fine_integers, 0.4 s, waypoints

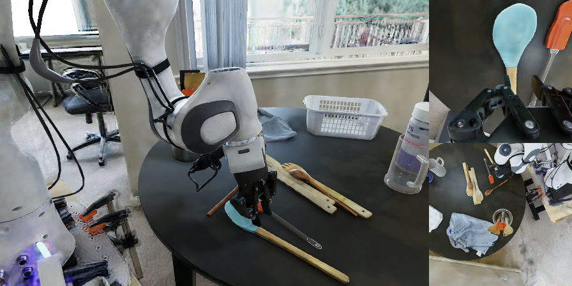R 409 -278 51, 14 -21 -97, 99 5 13, 37. Camera 10 -572 495, 59 67 -46, 74 -67 -2
40909,-27792,5096,20033,20872,-790,3724

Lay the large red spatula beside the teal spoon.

43309,-15738,11846,22965,20306,2139,3763
